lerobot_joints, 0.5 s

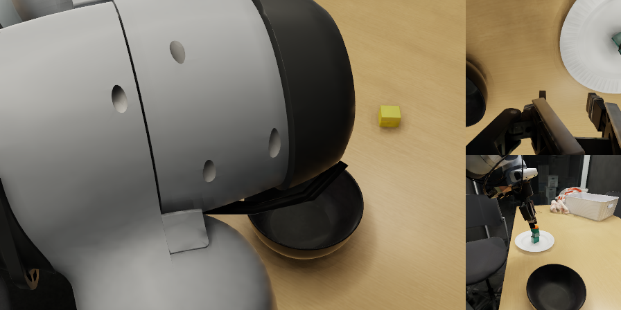R joints -2 -6 7 -136 -23 132 78, 501 -11 161, 9 -27 -96, 85 52 -7, 47. Camera -187 2 856, 63 -13 -77, -20 -98 0
{"j1.pos": -2.3, "j2.pos": -6.3, "j3.pos": 7.2, "j4.pos": -136.2, "j5.pos": -23.2, "j6.pos": 131.8, "j7.pos": 78.1, "grip.pos": 54}

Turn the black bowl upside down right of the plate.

{"j1.pos": -5.0, "j2.pos": -16.7, "j3.pos": 9.0, "j4.pos": -148.9, "j5.pos": -35.6, "j6.pos": 131.1, "j7.pos": 100.6, "grip.pos": 54}
